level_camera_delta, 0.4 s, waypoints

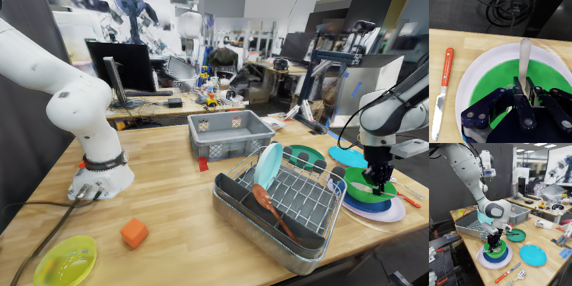R 595 460 416, 17 88 -44, -93 1 -36, 14. Camera 527, 1 55 84, 100 -3 0

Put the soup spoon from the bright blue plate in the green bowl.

R500500500500500500520
